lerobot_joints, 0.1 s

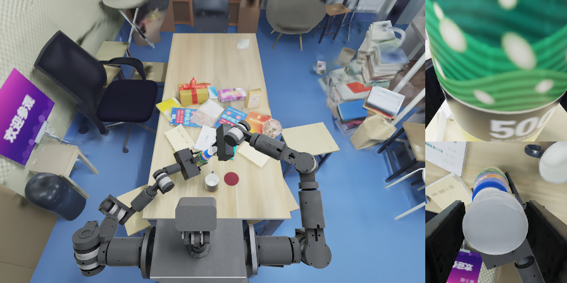R joints 21 91 153 59 127 -54 -46, 492 -60 286, 22 36 -90, -96 -6 -26, 41. L joints 34 83 137 83 137 54 23, 537 12 134, 58 -67 -47, -81 -42 -40, 67. Camera -157 -41 1295, 57 -1 -82, -1 -100 0
{"right_j1.pos": 21.3, "right_j2.pos": 91.3, "right_j3.pos": 152.9, "right_j4.pos": 58.6, "right_j5.pos": 126.6, "right_j6.pos": -54.4, "right_j7.pos": -46.1, "right_grip.pos": 48, "left_j1.pos": 34.2, "left_j2.pos": 83.2, "left_j3.pos": 137.0, "left_j4.pos": 83.1, "left_j5.pos": 137.0, "left_j6.pos": 54.3, "left_j7.pos": 23.3, "left_grip.pos": 78}

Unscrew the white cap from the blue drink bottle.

{"right_j1.pos": 25.0, "right_j2.pos": 86.1, "right_j3.pos": 150.5, "right_j4.pos": 67.0, "right_j5.pos": 127.1, "right_j6.pos": -52.3, "right_j7.pos": -45.0, "right_grip.pos": 0, "left_j1.pos": 34.2, "left_j2.pos": 83.2, "left_j3.pos": 137.0, "left_j4.pos": 83.1, "left_j5.pos": 137.0, "left_j6.pos": 54.3, "left_j7.pos": 23.3, "left_grip.pos": 30}
